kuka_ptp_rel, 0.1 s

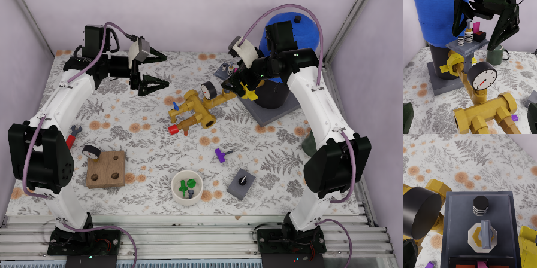R joints 14 101 103 -54 -28 -33, 421 -125 282, 43 58 -69, 82 -57 3, 92. L joints -10 104 92 -27 70 36, 403 76 312, 11 -97 -22, -99 -12 1, 92. Camera -161 4 956, 49 -4 -87, -1 -100 4

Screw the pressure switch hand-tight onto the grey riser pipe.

R: PTP_REL {A1 -0.01, A2 0.03, A3 0.08, A4 -0.05, A5 -0.03, A6 -0.05}
R: GRIP(93.2)
L: GRIP(92.8)
